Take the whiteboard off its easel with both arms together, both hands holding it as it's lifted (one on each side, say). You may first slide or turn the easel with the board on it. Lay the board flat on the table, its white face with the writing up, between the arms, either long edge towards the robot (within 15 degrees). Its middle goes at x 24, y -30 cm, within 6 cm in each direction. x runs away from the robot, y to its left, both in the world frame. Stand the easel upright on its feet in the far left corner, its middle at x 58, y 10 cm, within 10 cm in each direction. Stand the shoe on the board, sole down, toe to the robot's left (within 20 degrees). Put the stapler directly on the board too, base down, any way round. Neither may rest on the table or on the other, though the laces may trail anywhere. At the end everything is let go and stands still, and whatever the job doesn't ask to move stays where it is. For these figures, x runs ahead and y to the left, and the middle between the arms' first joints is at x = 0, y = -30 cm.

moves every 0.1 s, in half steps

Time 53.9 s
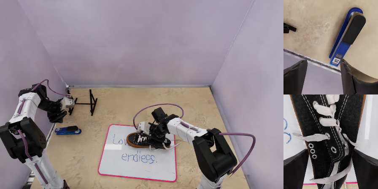C550 R518715341461592505514501599071 L380695369530593519536508407055

R502506508502504493490 L514504436482546511500
R503502510503504495490 L514502451483534507500
R503498510503504495490 L515500457485530506500
R503498510503504495490 L514496461487528506500
R503500510503504495490 L516496460487528506500
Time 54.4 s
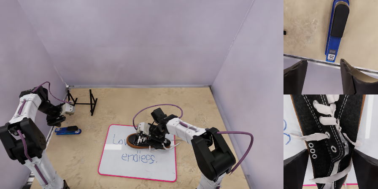C550 R518716341462592504514501599071 L380697364528595510520505402055

R501500510503504495490 L516496458485526506500
R501502510503504495490 L516496458485526506500
R501500510503504495490 L516496458485524504500
R501500510503504495490 L515496463486518502500
R501500510503504495490 L513494470488514501500
